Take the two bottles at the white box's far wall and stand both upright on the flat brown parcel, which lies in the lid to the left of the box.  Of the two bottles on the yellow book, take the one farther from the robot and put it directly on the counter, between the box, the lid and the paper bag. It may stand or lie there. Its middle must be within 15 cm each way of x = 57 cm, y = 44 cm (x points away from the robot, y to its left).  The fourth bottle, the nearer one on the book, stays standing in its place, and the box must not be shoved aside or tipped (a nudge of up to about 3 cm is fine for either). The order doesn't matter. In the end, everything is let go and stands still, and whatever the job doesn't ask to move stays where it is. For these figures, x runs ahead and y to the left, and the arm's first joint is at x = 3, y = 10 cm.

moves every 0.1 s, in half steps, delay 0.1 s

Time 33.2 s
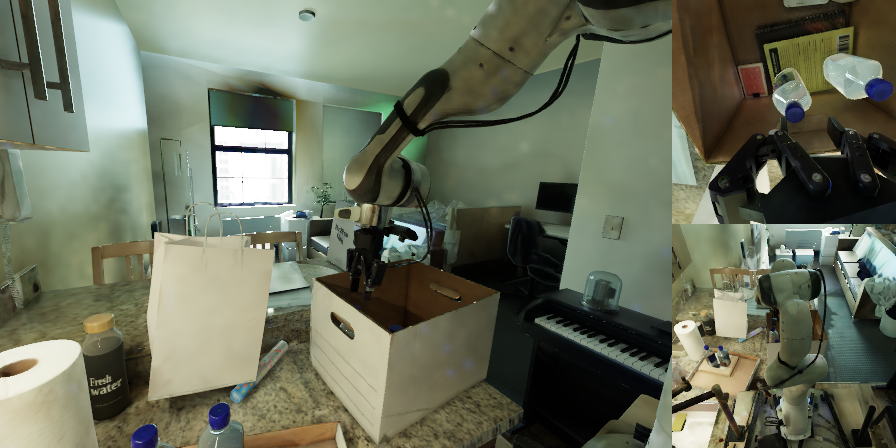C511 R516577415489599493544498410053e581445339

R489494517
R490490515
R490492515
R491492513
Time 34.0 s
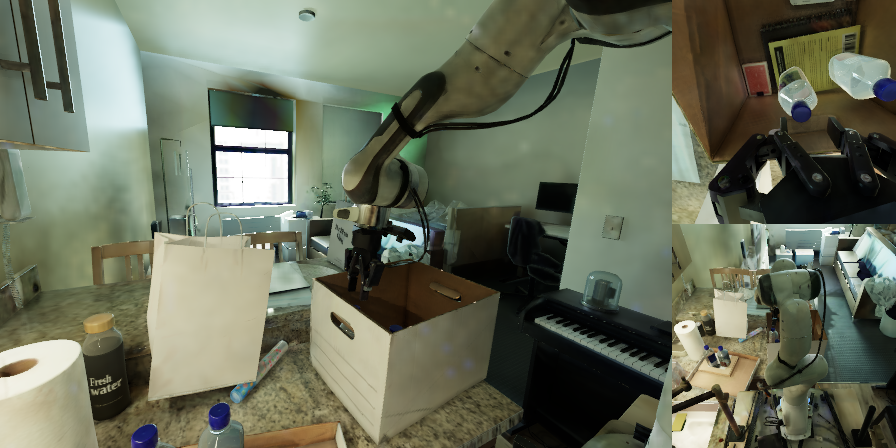C511 R515576417487599493545500411053e580446340

hold
hold
hold
hold
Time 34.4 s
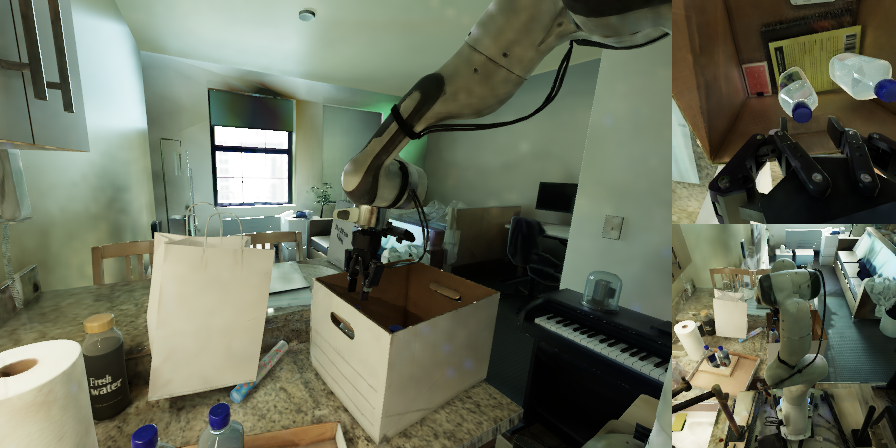C511 R515577417487599493545499411053e580447341

hold
R496518498
R490540497
R488558496
R490570497
R494558499
R497542501
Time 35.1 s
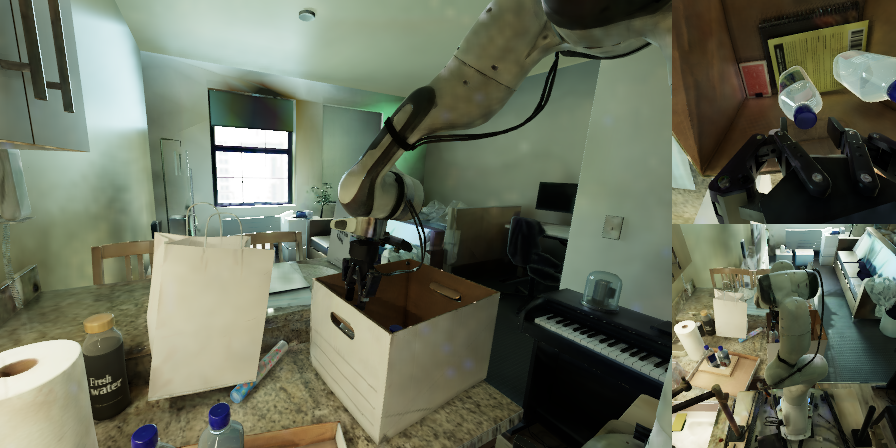C511 R513586416488599493545499411053e577449344

R499520502
R498504504
R498498504502498501495
R499496502502498501495
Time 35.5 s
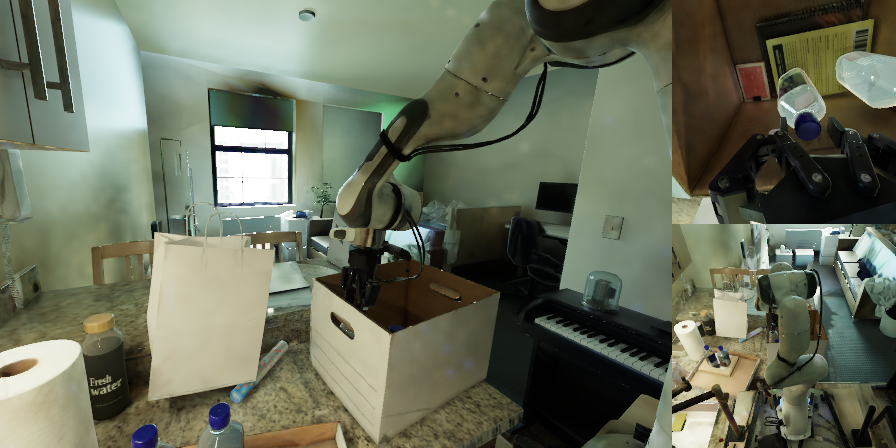C511 R513588416488599493545499411050e575450346

R500498500502500501490
R500498500502500501494
R501500498502500501460
R501500498500500500460
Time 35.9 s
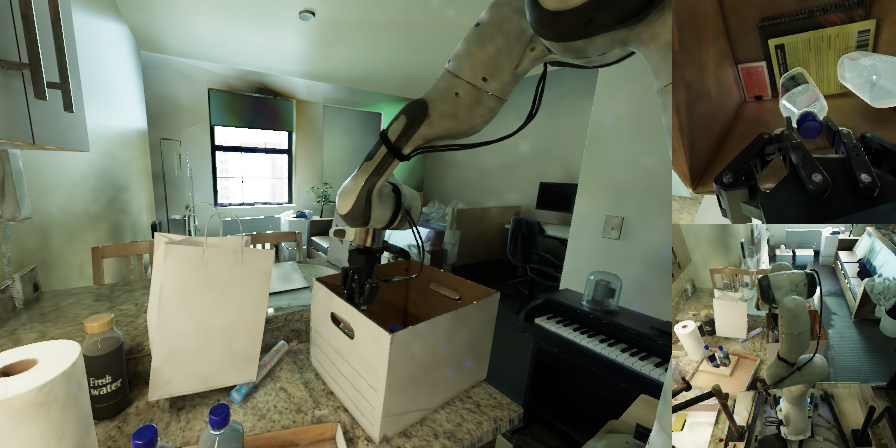C511 R513588416487599493545500411035e575450346

R504500497500500500460
R504500497500500500469
R504500497500500500470
R504500497500500500470
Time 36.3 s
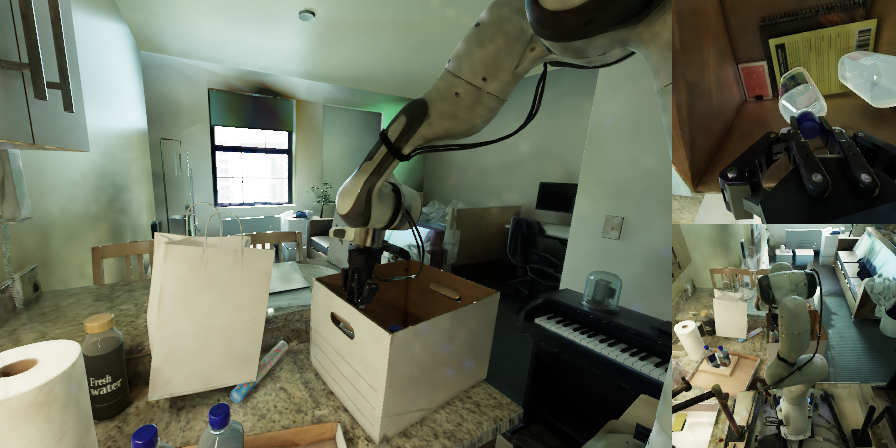C511 R513588416487599494545500411030e576450345

R504500497
R504500497
R504500497
R502500496
R502500496
R502500496
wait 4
R509488505
R518478509
R531452518
R541428526
